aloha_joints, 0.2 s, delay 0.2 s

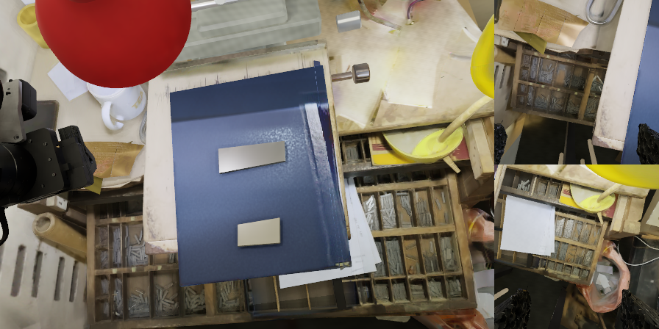R joints -2 84 101 -83 -9 -20, 313 -213 300, 41 14 -90, 33 -94 0, 60. L joints 15 91 102 -81 0 -3, 324 321 270, 33 9 -94, 30 -95 2, 86. Camera 168 10 710, 35 16 -92, 5 -99 -15
[0.264, 1.592, 1.782, -1.413, 0.003, -0.047, 0.92, -0.037, 1.472, 1.770, -1.440, -0.156, -0.348, 0.64]

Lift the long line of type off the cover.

[0.297, 1.765, 1.863, -1.359, -0.087, -0.288, 0.92, 0.081, 1.583, 1.849, -1.386, -0.247, -0.484, 0.63]
